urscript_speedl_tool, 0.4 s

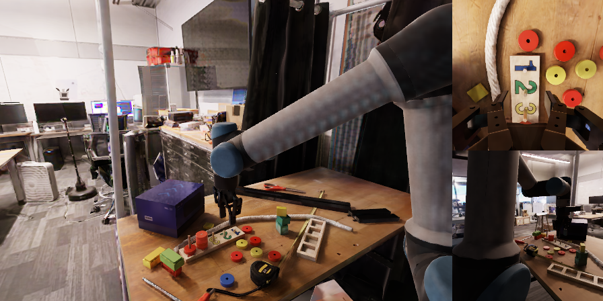R -6 387 661, 1 100 0, 55 0 -84, 47. Camera 471, -1 24 97, 100 3 0

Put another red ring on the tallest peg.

speedl(in_tool([0.154, 0.003, 0.066, -0.01, -0.02, 0.02]), a=5)
rq_move(113)
